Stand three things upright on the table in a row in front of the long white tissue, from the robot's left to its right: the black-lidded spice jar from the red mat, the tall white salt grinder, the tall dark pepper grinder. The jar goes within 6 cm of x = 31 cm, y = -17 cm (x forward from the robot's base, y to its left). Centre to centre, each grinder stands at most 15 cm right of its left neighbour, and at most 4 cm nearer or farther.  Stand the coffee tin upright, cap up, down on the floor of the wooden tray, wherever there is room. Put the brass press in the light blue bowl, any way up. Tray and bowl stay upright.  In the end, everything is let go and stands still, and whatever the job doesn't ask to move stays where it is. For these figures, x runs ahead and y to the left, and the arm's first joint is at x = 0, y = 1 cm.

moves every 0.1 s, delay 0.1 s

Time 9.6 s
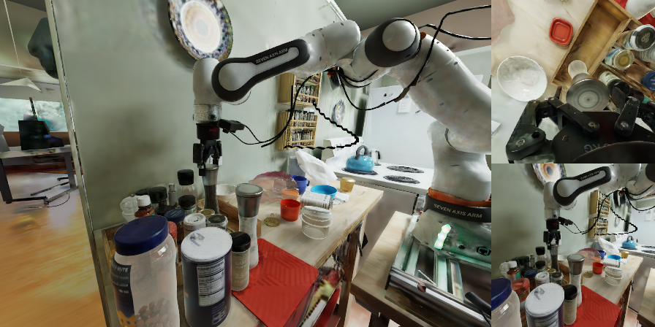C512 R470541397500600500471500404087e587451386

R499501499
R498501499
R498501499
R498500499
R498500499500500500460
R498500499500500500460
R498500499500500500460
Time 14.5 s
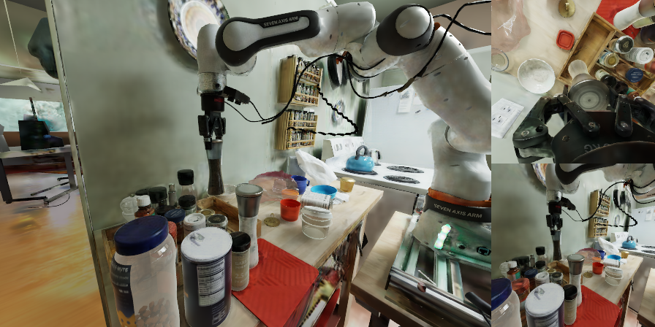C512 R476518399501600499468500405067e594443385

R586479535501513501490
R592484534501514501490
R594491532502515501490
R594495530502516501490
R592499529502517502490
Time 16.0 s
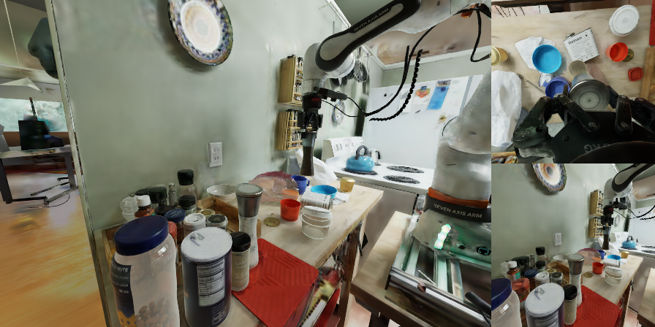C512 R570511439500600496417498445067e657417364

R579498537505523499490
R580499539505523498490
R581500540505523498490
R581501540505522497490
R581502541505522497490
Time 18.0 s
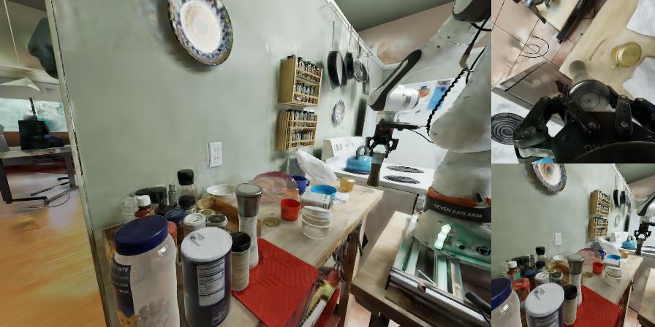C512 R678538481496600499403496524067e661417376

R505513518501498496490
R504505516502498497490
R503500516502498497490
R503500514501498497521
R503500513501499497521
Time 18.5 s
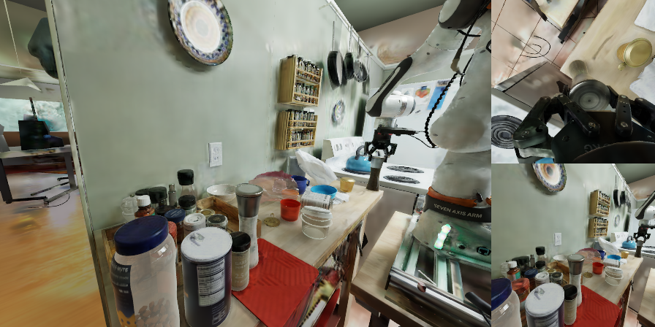C512 R678542482497600499403498523067e659418381

R503500513501499497521
R503500513501499497514
R503501511500499497505
R502502508
R501502505
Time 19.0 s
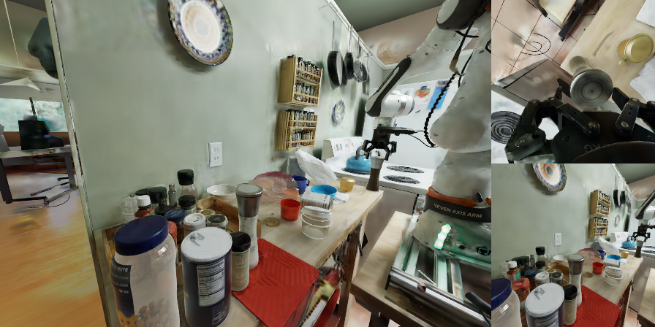C512 R679542485499600500403499523087e658418382

R501502502
hold
hold
R500498498
R500498498
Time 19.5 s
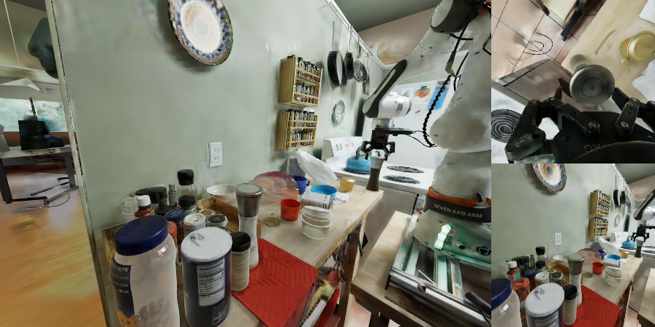C512 R679543486500600500403501522087e657418385

R500498498
R500498498
R500498498
R500498498
R500498498
R500499498
R500500497
R499500497
R499501497
R499501497
R500501498
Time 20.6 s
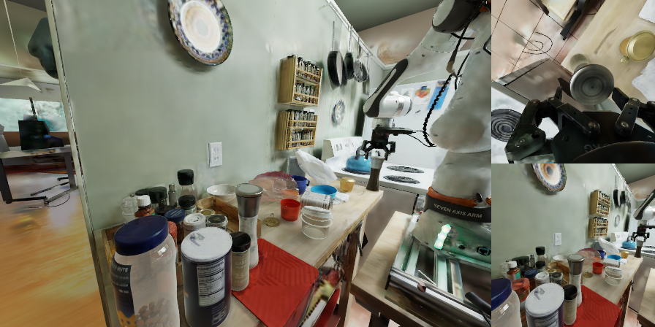C512 R679542486500600500403500522087e657418384

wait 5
R500493500
R500487500
R499469499
R498453498
R490449493500499501500
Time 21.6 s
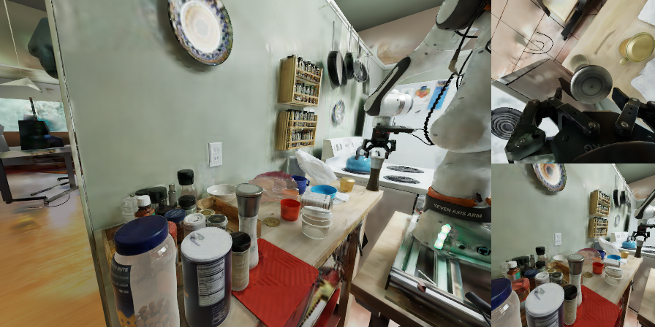C512 R679539485501600500402501522087e659418381

R483451487
R465467473500495501500
R451481461499492501500
R437494449499488501500
R430500441499486501500
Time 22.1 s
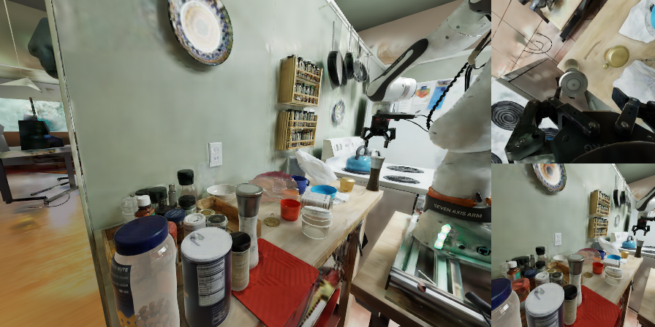C512 R670525479501600500401500516087e663418366

R426501437500484501500
R425500436500482501500
R426499436501481501500
R427499437501479501500
R427499437500478502500
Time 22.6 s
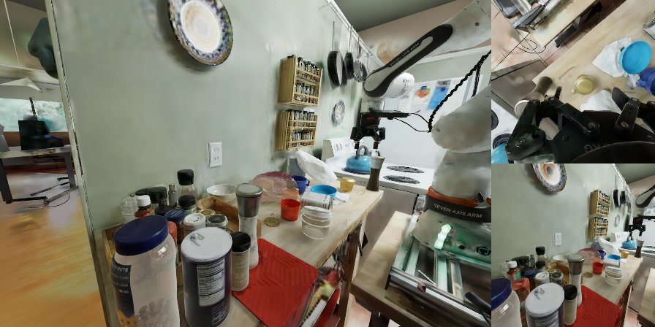C512 R643525458502600500400502494087e668422348

R426499437499477502500
R424499437499477503500
R423499436498476504500
R423499436497475504500
R423499436497475503500
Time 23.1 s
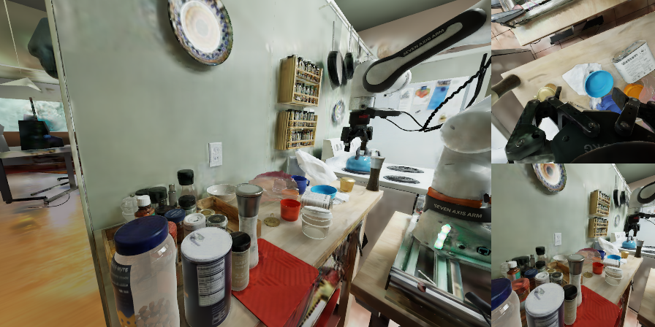C512 R617525437503600503407504464087e677427339

R423499436496474503500
R423499436496474502500
R423500436496474502500
R421499438496474501500
R417499440495474501500
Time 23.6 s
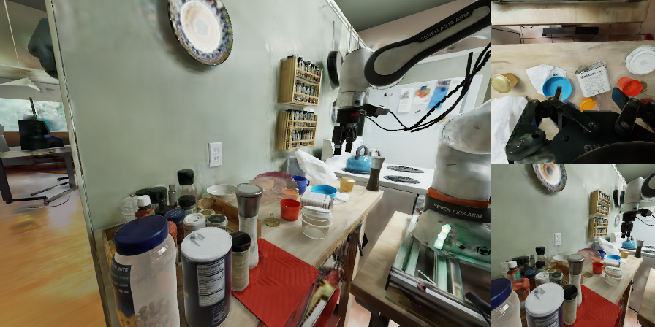C512 R594525417501600504422504438087e684428342

R414500441495473501500
R413501440494473500500
R412503439494473500500
R411504439493473499500
R411504438493474499500
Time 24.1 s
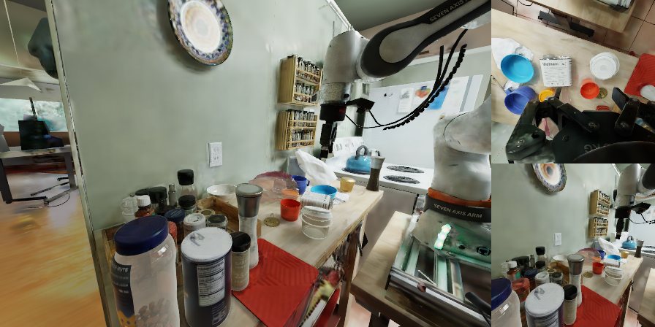C512 R565524395500600506448505415087e674422354

R410505437493475499500
R410505436493475499500
R410506436493476499500
R411506437494477498500
R411506439495479498500
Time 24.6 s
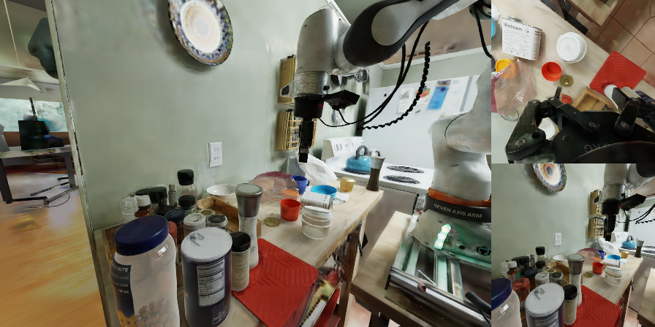C512 R538523373498600504475504403087e652417362

R411507439495480498500
R418508444496483497500
R425509448496486496500
R442508460496491496500
R455508470497494496500
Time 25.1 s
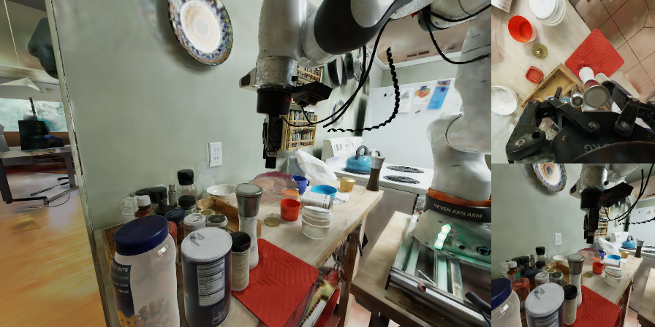C512 R512523354497600503497503400087e628420368

R471507482497497496500
R483506488498499496500
R490505492498500497500
R494505493498500497500
R496505493498500497500
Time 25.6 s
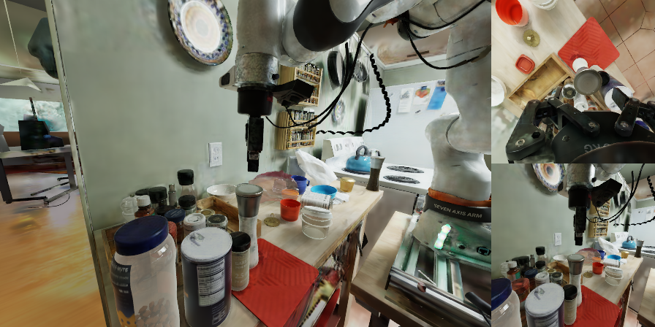C512 R504524349498600501501501400087e618424370

R496505493499500497500
R496505493
R496504495
R497503498
R499501501
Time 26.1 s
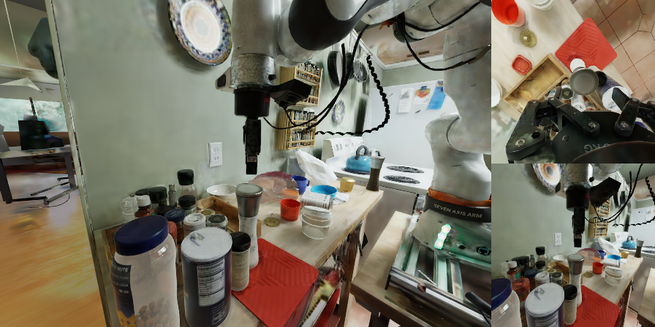C512 R503525347500600500501500400087e616425370

R500499503
R501498502
R502498501
R502499501
R502499501
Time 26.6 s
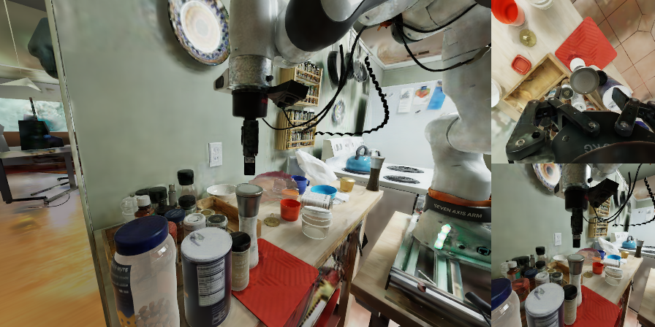C512 R502525347500600500501500400087e615426370

R502499501
R502499501
R502499501
R502499501
R502505500
R501512499
R501524498
R500534497
R497539496
R495541496
R494535497
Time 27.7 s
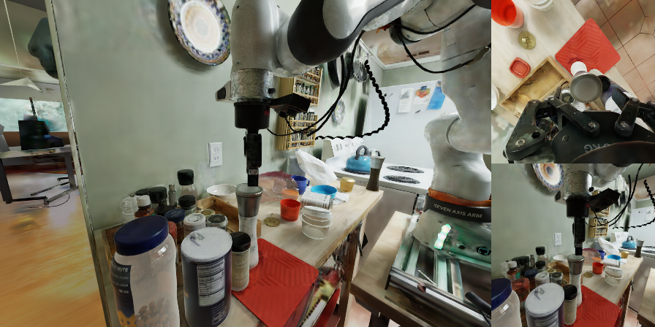C512 R504532347502600501502501400087e613426370

R493528497
R493518497498500503500
R493511497498500503500
R494507497
R494505497
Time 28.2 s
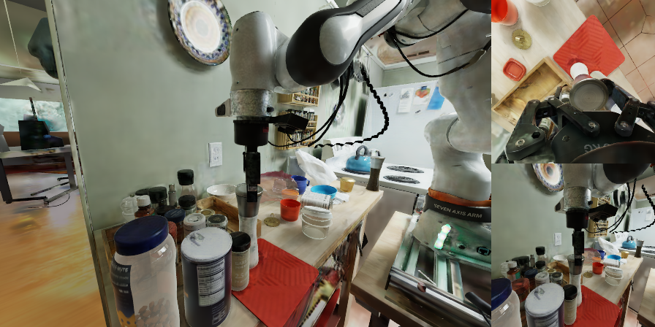C512 R504539347502600501502501400087e611428371

R495505497
R495505497
R496505498
R497504499
R498503499
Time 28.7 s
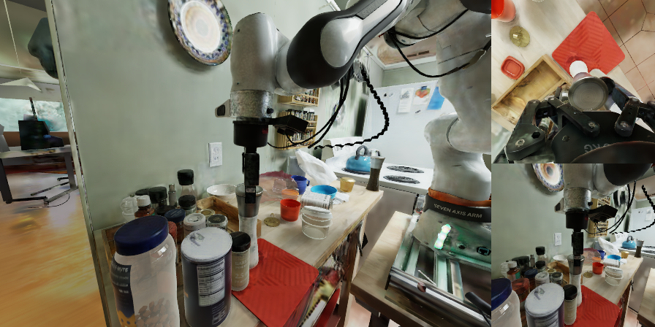C512 R502540347500600500502500400087e610428371

hold
hold
hold
hold
hold
R500499500500500500460
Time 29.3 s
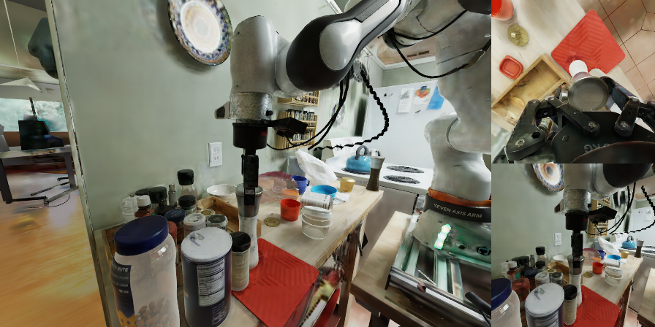C512 R502541347500600500502500400087e610428371

R500499500500500500460
R500499499500500500460
R500499499500500500460
R500499499500500500460
R500499499500500500460
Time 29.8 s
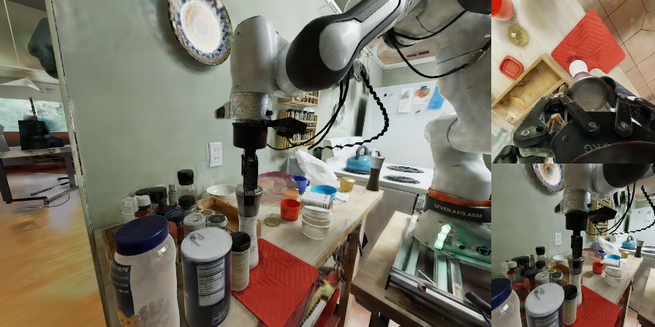C512 R502541347500600500502500400065e610428371

R500499499500500500460
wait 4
R500492499
R500485499
R500467500
R500449500
R502445501
R503447500
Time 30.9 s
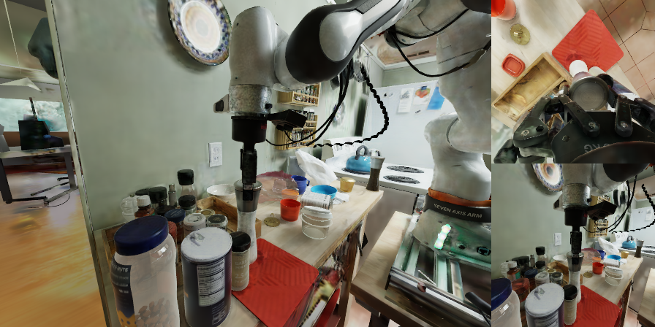C512 R501536347499600500501500400065e611427371

R505463500
R505478500
R505488500
R505492501
R504492501
